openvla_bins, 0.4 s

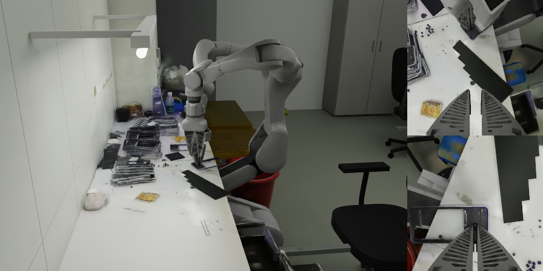R -28 139 1917, 0 94 35, -86 18 -48, 5. L -36 76 1656, 1 92 39, 99 5 -14, 24. Camera 808, 0 -94 -34

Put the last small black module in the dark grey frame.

128 126 127 127 127 128 38 128 128 128 128 128 128 54
